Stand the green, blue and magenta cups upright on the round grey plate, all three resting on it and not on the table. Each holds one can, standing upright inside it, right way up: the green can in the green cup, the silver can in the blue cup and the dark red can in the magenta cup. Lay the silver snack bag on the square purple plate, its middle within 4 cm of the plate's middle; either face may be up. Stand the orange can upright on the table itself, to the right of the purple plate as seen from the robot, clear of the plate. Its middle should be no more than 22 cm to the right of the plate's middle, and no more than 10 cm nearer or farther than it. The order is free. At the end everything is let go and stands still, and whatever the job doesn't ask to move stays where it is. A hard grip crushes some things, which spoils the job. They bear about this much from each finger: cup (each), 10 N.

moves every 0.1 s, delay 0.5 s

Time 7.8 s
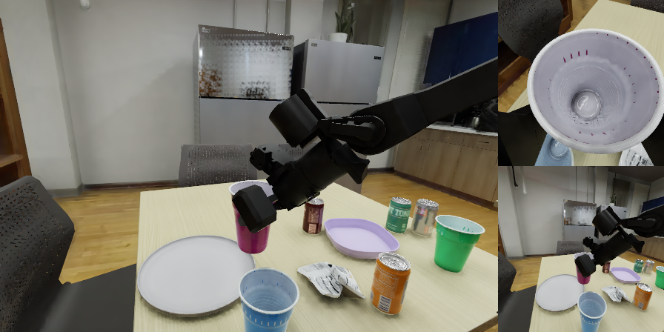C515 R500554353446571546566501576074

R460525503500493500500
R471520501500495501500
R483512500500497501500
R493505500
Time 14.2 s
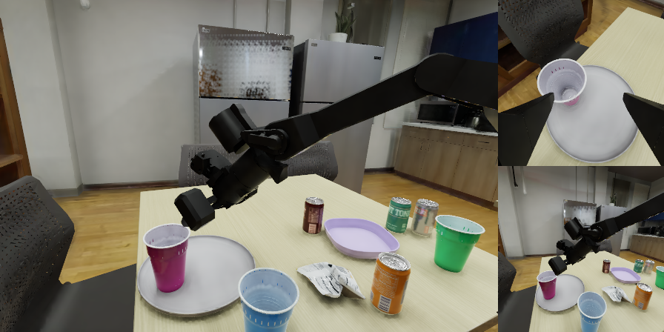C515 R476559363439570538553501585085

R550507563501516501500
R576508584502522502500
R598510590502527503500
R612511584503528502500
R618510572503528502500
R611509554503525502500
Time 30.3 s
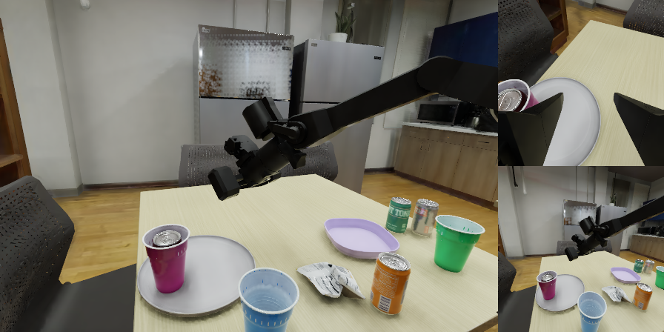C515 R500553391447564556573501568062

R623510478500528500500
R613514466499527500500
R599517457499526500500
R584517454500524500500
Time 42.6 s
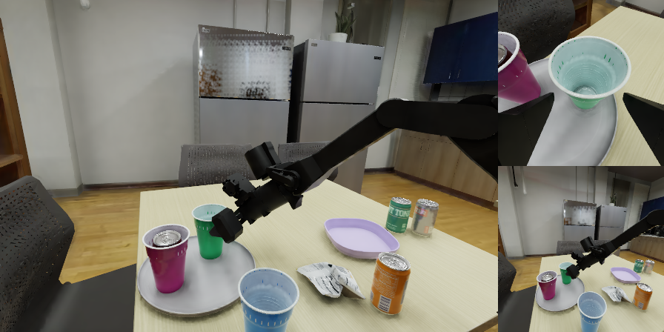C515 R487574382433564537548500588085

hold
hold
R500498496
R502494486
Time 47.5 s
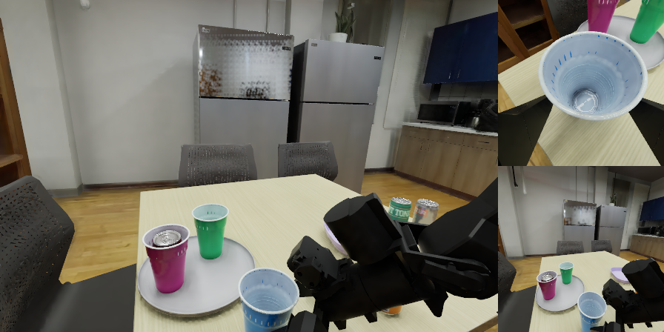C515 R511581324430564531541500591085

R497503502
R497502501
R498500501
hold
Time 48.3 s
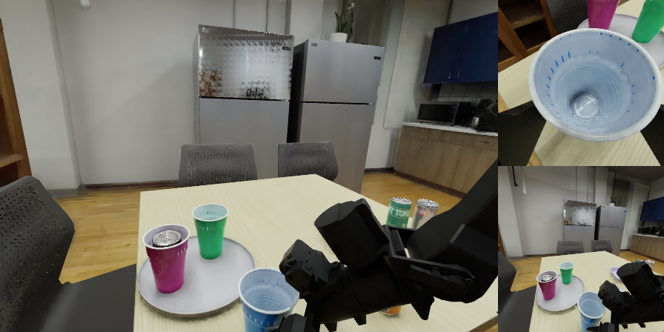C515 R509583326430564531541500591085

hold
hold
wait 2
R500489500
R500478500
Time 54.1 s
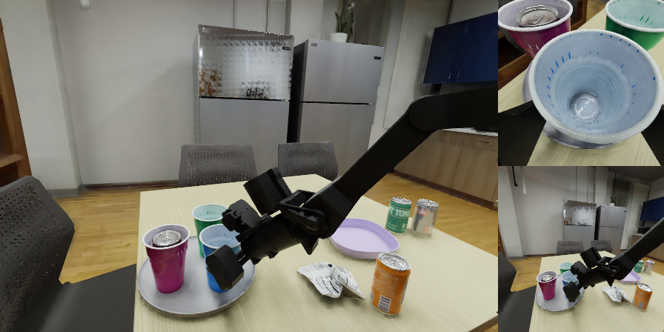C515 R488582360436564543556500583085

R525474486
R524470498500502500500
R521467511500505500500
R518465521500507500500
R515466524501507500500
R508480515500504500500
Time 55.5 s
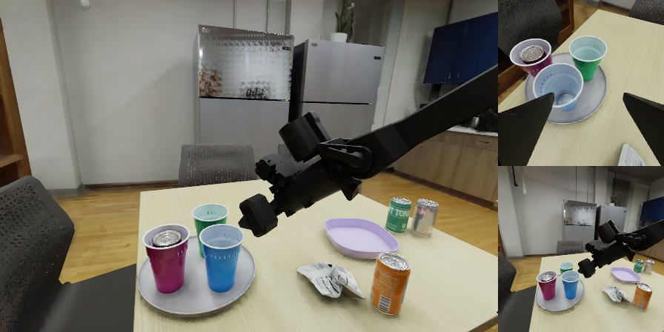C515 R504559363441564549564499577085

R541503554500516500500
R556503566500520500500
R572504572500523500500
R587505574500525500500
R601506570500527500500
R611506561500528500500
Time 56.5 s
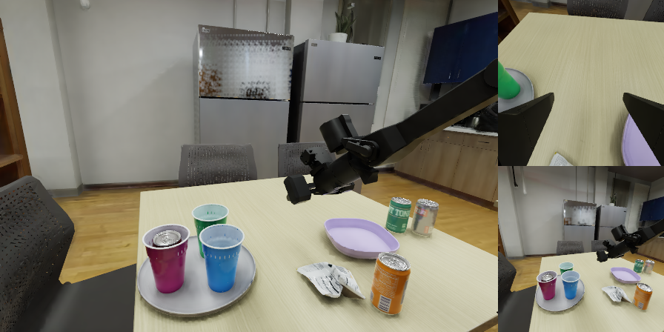C515 R541561401467564569590499544085

R585504507501518500500
R565505501500513500500
R538502499500508500500
R514500500500503500500
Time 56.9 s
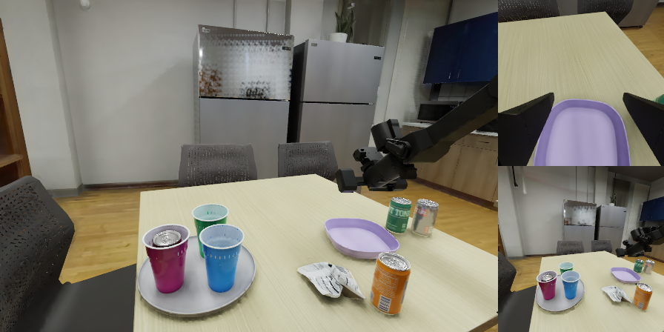C515 R593564421498564577600499503085

R502501500
hold
hold
hold
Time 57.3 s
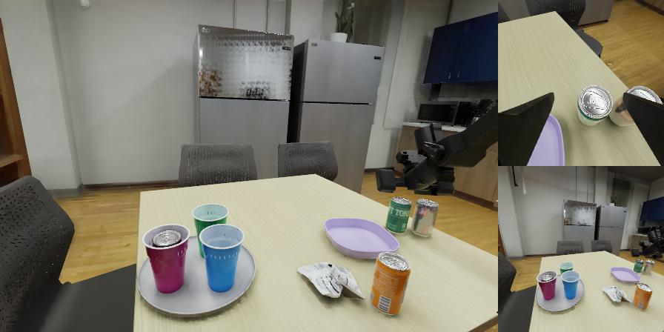C515 R619566422513564576599500484085

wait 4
R500504502500500500483
R500507503500500500483
R500509503500500500493
R500508503500500500508
R500507502
R501507501
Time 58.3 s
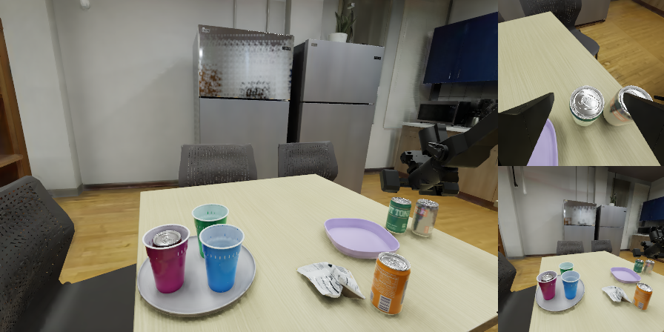C515 R621566422514564576599500483075

R501505502
R500504502
R500504502
R500503502
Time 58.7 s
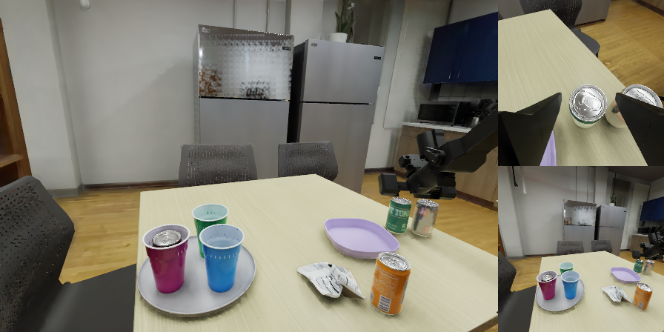C515 R621570424513564576599500483066

R501504502
R501505501
R500504502
R500504502
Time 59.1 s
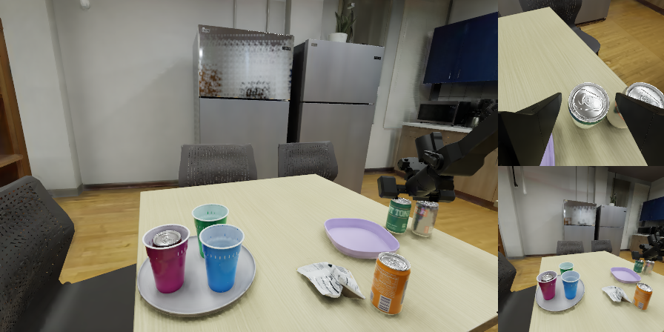C515 R621572424513564576599500483066

R500504502
R501504502
R501504501
R500504501
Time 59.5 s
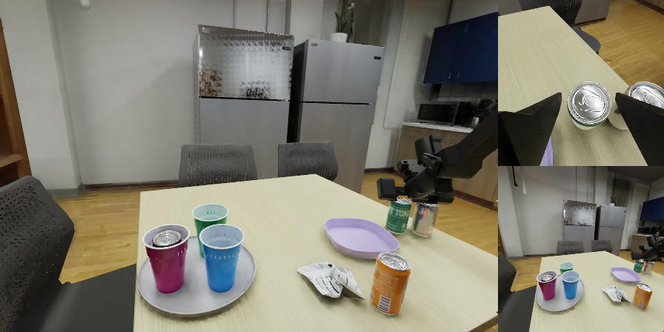C515 R621573425513564576599500483066

R500504501
hold
hold
hold
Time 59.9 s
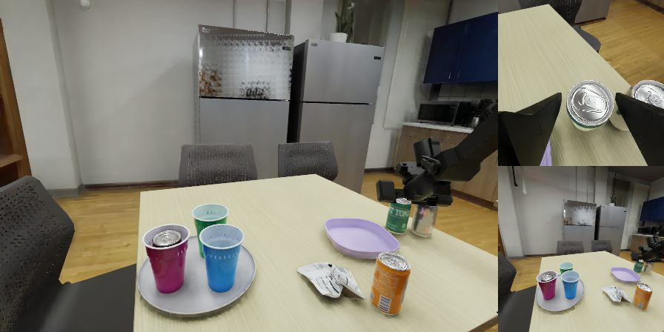C515 R621575425513564576599500483066

hold
hold
hold
R500499500499500501482
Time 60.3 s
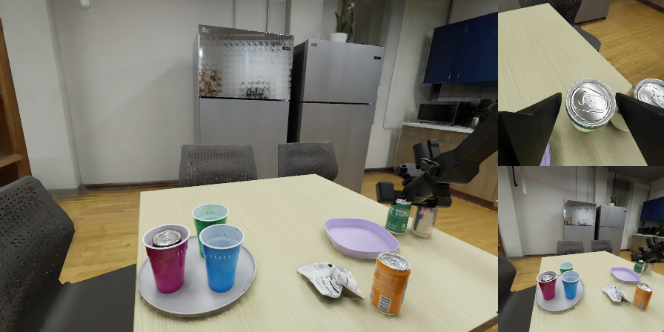C515 R621576425513564576599500483066

R500499500499500501482
R501500500500500500492
R500500500500500500494
R500500500500500500494
R500500500500500500494
R500489500500500500504
R499477500
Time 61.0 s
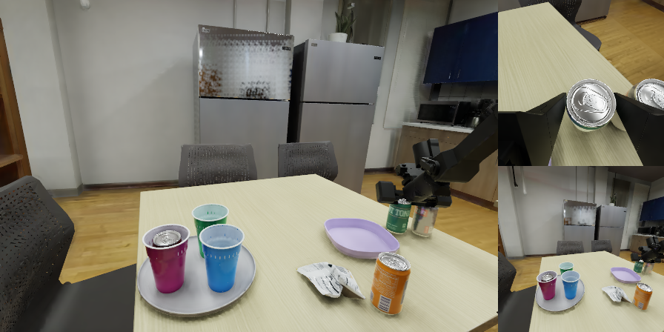C515 R621576425513564575599500483054

R496468502
R494467503501499500500
R496480502
R499492501
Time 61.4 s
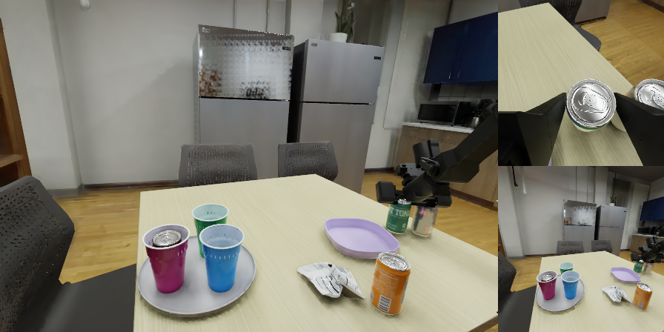C515 R621576425513565575599500483054

hold
hold
hold
hold
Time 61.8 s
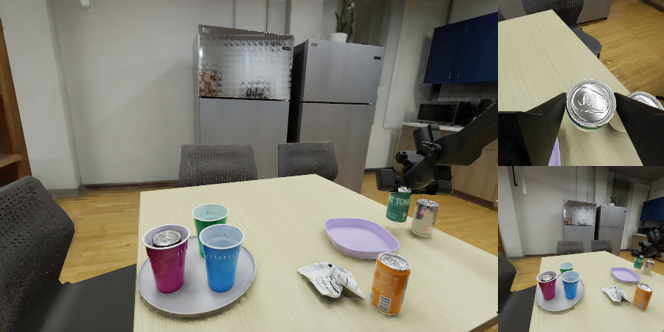C515 R619565426512565575599500484054

R494497502500498500500
R475494508500495500500
R449488515501490500500
R423484518501484500500
R401480516501480500500
R383476509500477500500
R368473497501475500500
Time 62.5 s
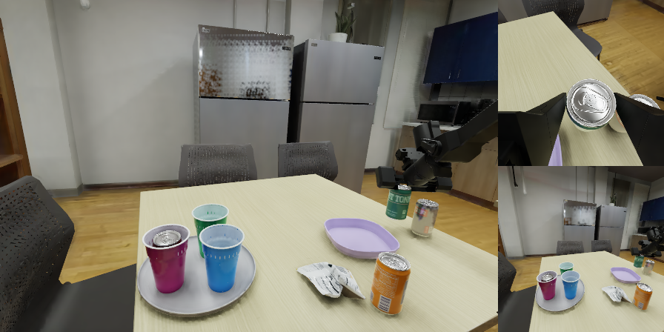C515 R616564427510565575599500486054

R361472482501474500500
R359472466500473500500
R363471451500473500500
R374472439500474500500
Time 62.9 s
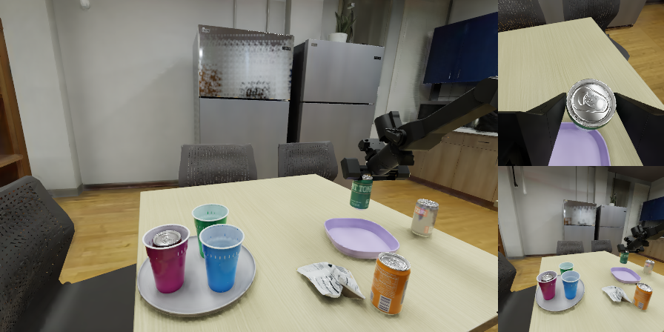C515 R585559433494564576600500508054

R388475432501476500500
R407478432501479500500
R428482438500483500500
R450486451500487500500
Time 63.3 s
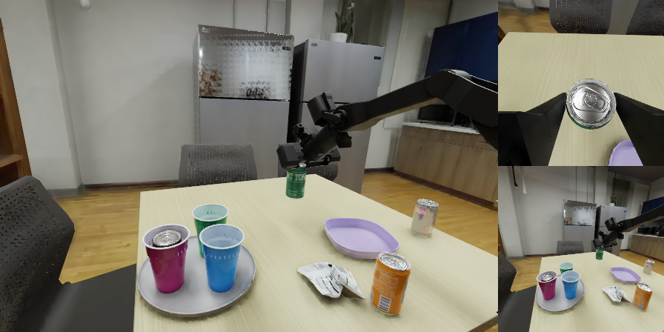C515 R530548424466564569590500544054

R471492470500492500500
R489496489
hold
hold
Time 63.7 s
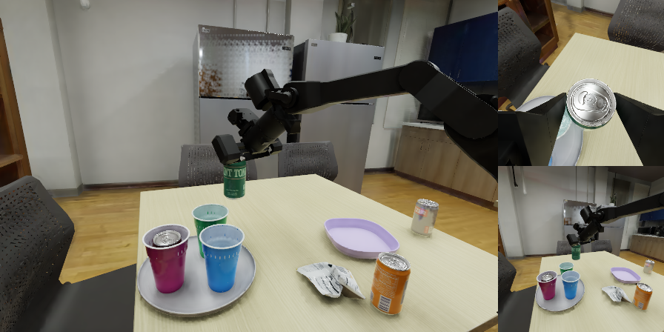C515 R487539398446564555571500570054

hold
hold
hold
hold
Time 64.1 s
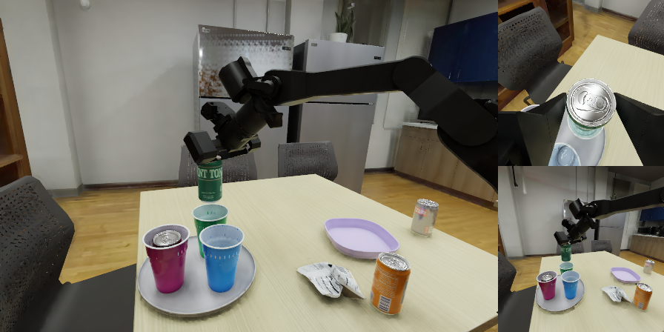C515 R476536387441564549564500577054

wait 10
R501507500
R500512500
R500516501
R499513500
R500512500
R500513500
R500514501
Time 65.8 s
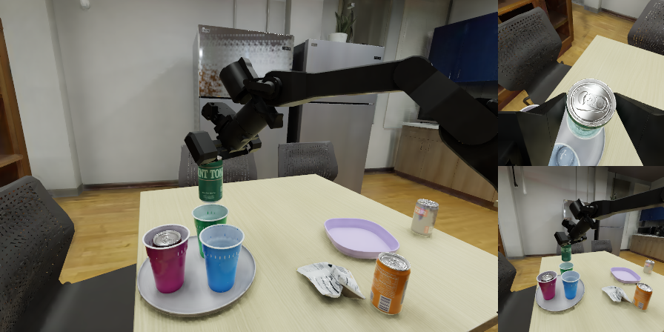C515 R477537387441564549564500577054

R500513500
R500512500
R500515500
R500516500
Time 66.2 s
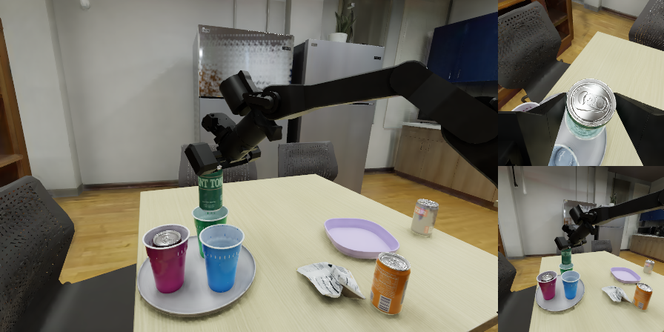C515 R477544388441564549564500577054

R500513500
R500513500
R500514500
R500515500
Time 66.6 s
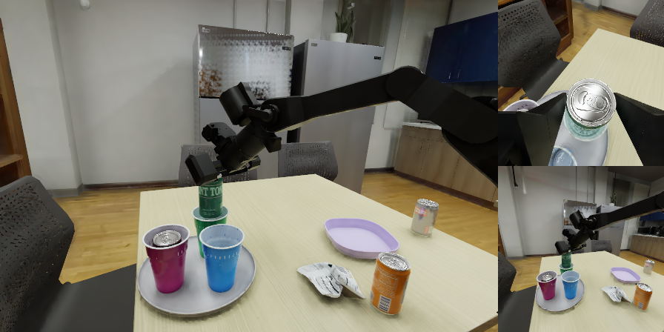C515 R476548388441564549564500577054

R500513500500501501500
R500512500
R499510500
R500510500
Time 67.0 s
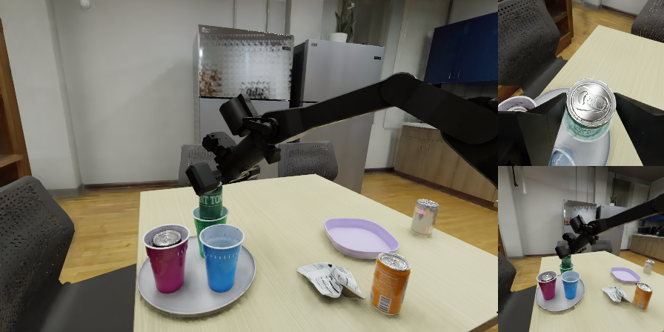C515 R476553388441564549564500577054

R500510500
R500508500
R500507500
R500506500
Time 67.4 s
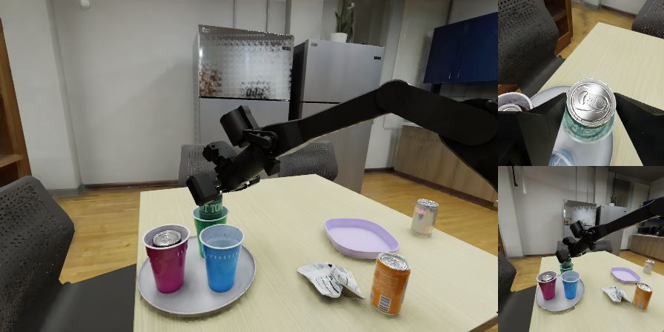C515 R476559388441563550564500576054

R500506500
R500506500
R500505500
R500506500
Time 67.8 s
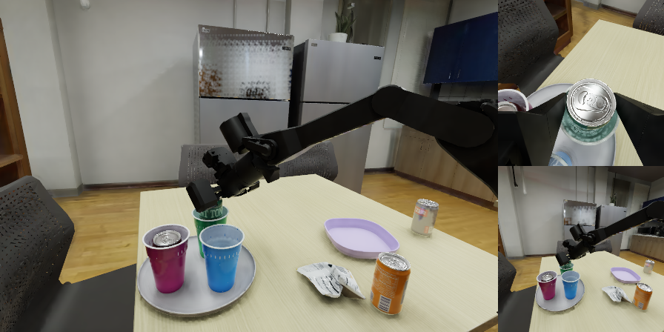C515 R476562388441563550564500577054

R500505500
R500505499
R500505499
R501505500
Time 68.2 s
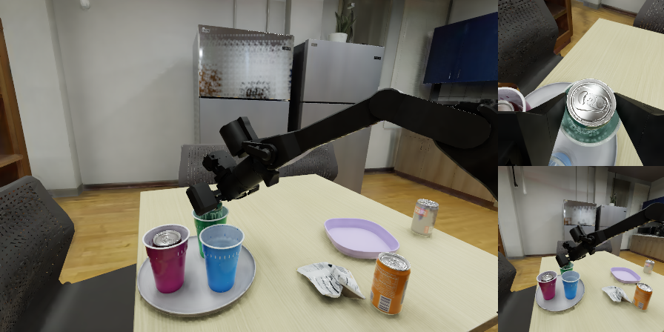C515 R476563388441563550564500577054

R501506500
R501506501
R500506501
R500505500
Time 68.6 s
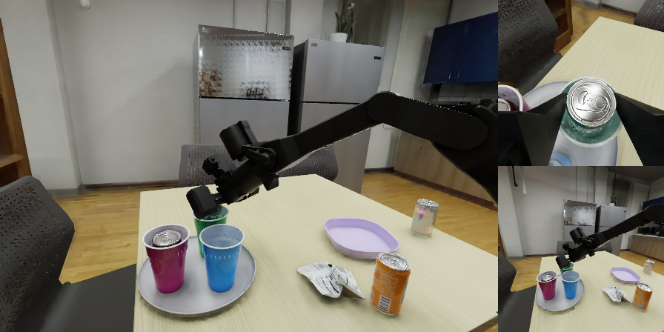C515 R476565388441563550564500577054

R500503499
hold
hold
hold
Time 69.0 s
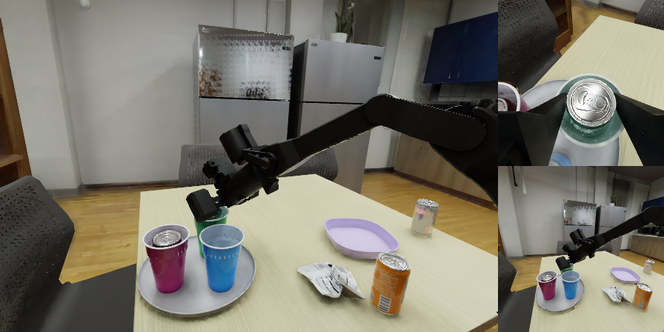C515 R476567388441563550564500577054

R501501500500500499514
R500501500500500499508
R500499500500500500505
R501501500500500500495
R501502500500500500506
hold
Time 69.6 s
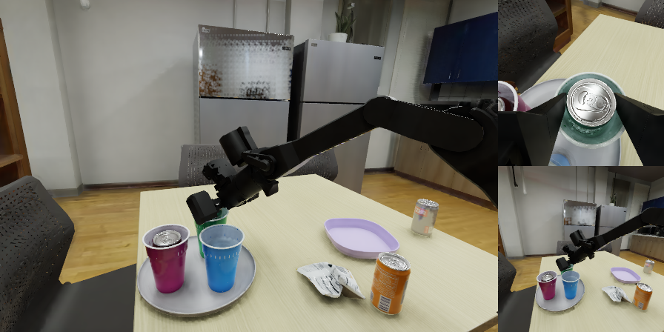C515 R476568388441564550564500576056

hold
hold
hold
R501491500
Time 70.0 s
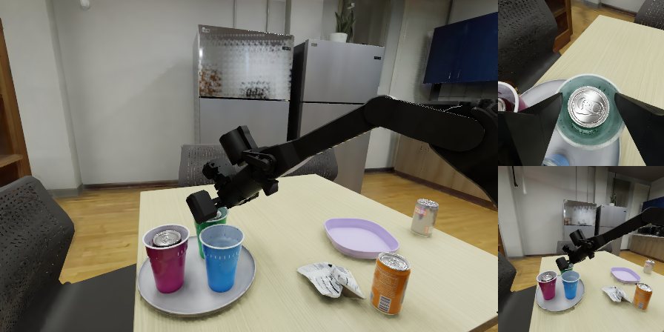C515 R476567388441563550565500576063

R500480499
R504471503
R507470506500501500500
R505483505
R502494502
hold
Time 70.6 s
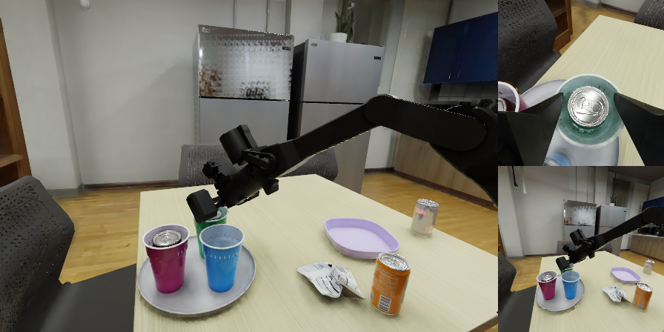C515 R476564388441563550565500576062

hold
hold
hold
R504500505500501500500
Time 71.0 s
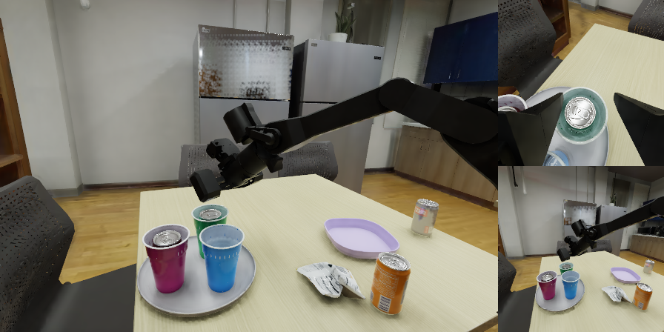C515 R478556389442563551566500575062

R518502517499505499500
R538503534499510499500
R561504551499514499500
R581505560499518499500
R598507563499521499500
R614507560499524499500
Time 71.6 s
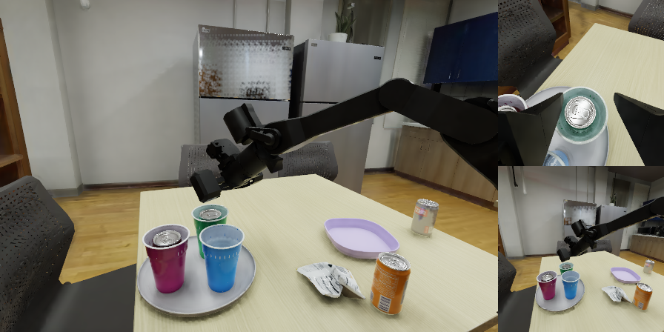C515 R480557391443564552567500574062

R627508553498526499500
R638508543498527499500
R643509530498528499500
R642509515498527499500
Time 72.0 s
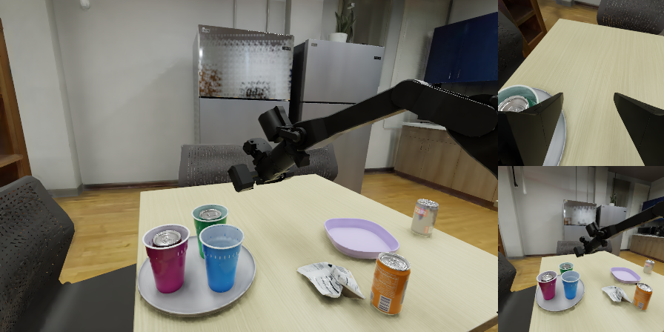C515 R510559414457565563583500556062

R637509501498526500500
R627508489498525500500
R615507480498523500500
R596506475499520500500
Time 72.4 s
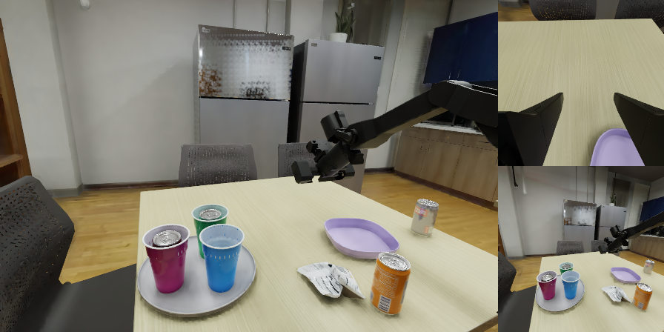C515 R564562431484568572598500522062

R578505475499516500500
R556503479499512500500
R532502487499507500500
R512502494
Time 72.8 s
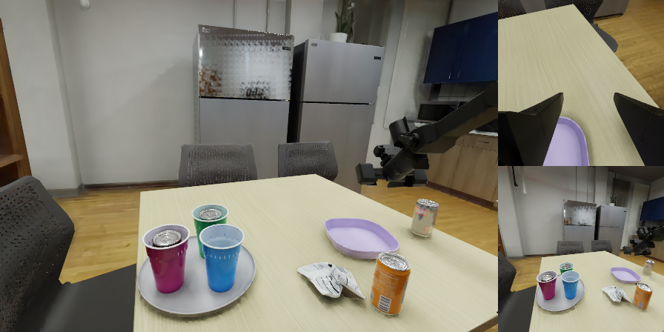C515 R615565428509570571599500487062

R502500499
hold
hold
hold
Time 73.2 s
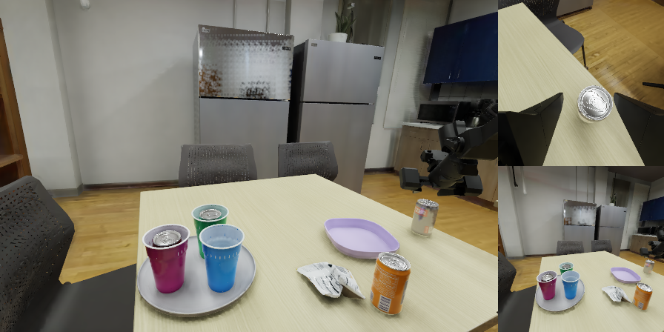C515 R638566421521570568596500471062

R501504501500500500518
R501507502500500500518
R500509503500500500508
R500508502
R500508502
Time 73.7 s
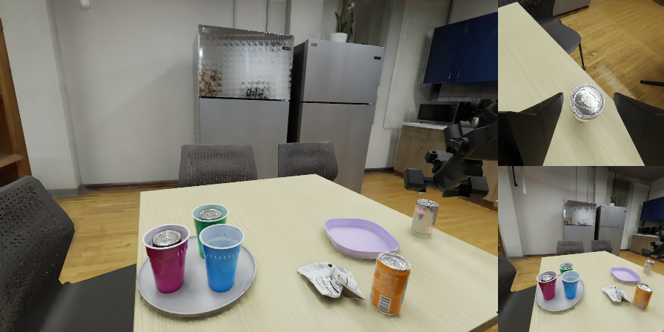C515 R640567420522571567595500470062

R500507502
R500506501
R501504501
R500505501
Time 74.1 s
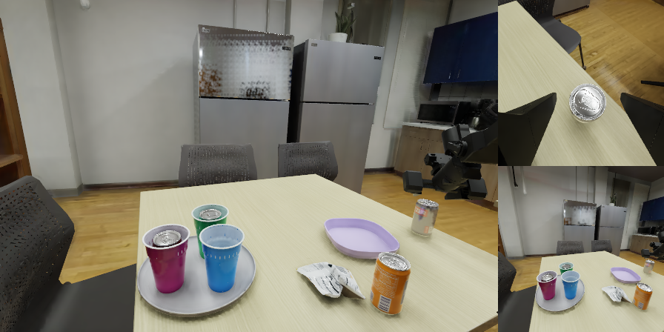C515 R640569420522570568595500470079

R500506501
R500506501
R500505501
R500505502
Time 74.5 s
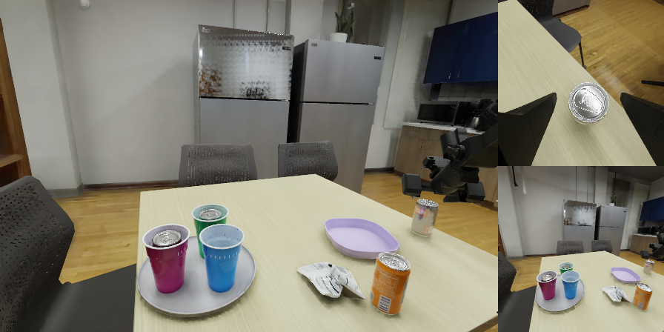C515 R640571421522570568595500470079

R500505502
R500505501
R501505501
R500505501
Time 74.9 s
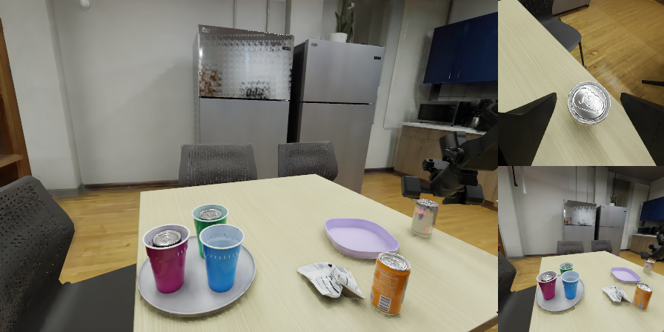C515 R640573422522570568595500470079

R500505501
R500504501
R500503501
hold
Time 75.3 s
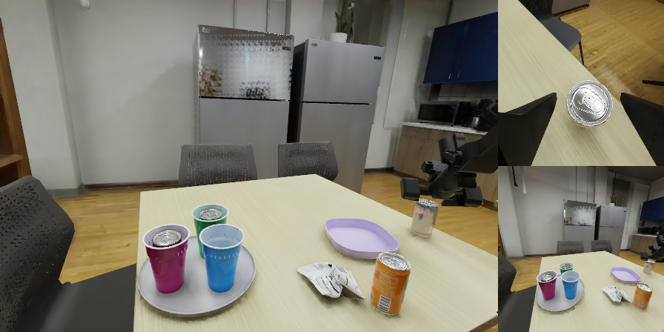C515 R640575422522570568595500470079

hold
hold
R500500500500500500469
R500500500500500500469
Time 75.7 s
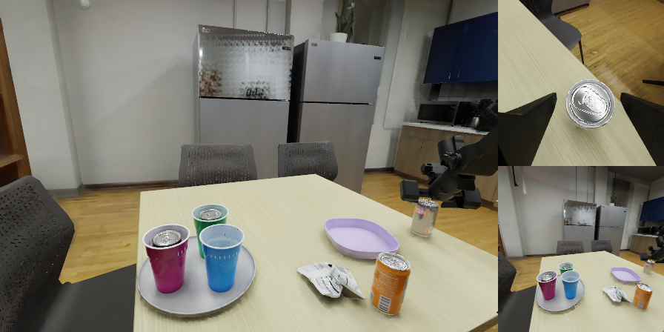C515 R640576422522571567595500470079

R500500500500500500482
R500500500500500500495
R500500500500500500495
R500500500500500500495
R499488500500500500505
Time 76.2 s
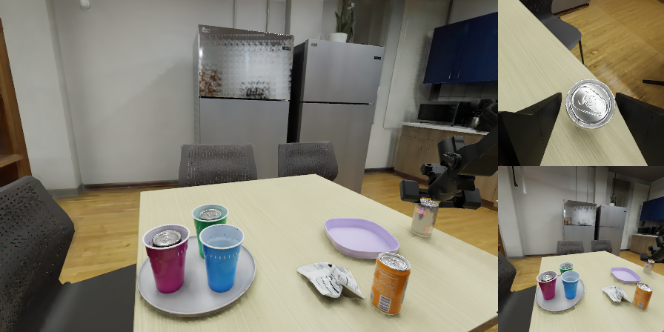C515 R640576422522571567595500470060

R499477500
R494469502501499500500
R488467504501497500500
R491480502
R497492501
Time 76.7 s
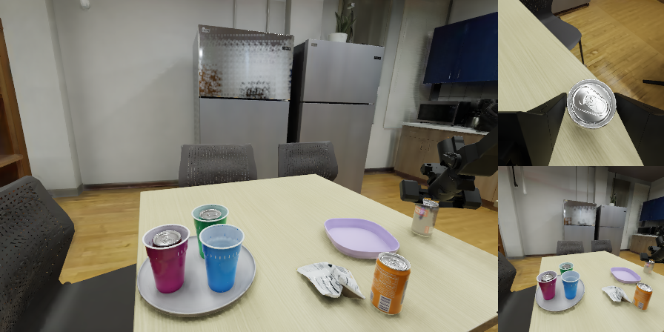C515 R640576422521571567595500470054

hold
hold
hold
hold
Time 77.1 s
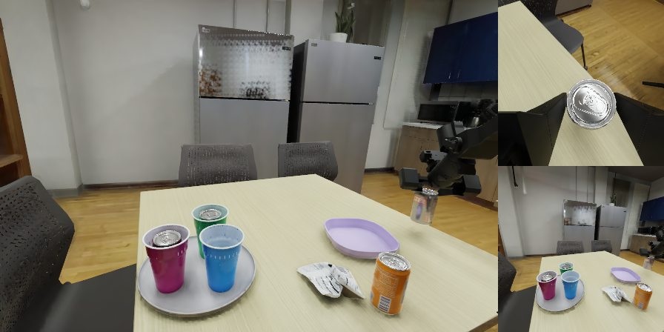C515 R637566423520571567596500472054

R494498501500499500500
R478494506501496500500
R455491510501491500500
R432488512500486500500
R413485510500482500500
R396482505500479500500
